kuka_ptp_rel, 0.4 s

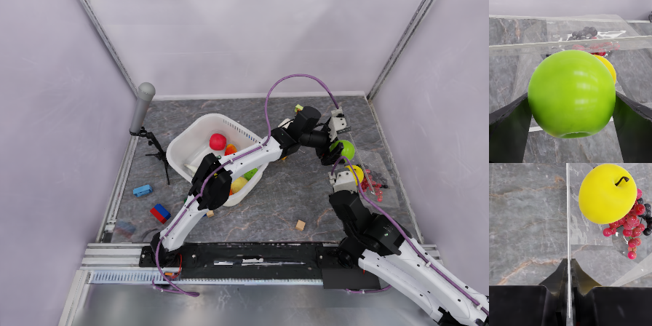R joints 43 25 28 -51 42 10, 172 -290 122, 82 -15 -55, 9 -92 38, 2. L joints -54 139 126 -7 35 8, 316 -286 183, -1 -96 -28, -100 0 7, 75. Camera -112 15 853, 50 3 -87, 1 -100 -3

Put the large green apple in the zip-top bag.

R: PTP_REL {A1 0.00, A2 0.00, A3 0.00, A4 0.07, A5 0.16, A6 0.22}
R: GRIP(0.0)
L: PTP_REL {A1 -0.55, A2 2.50, A3 2.00, A4 0.66, A5 -0.49, A6 -0.26}
L: GRIP(34.1)
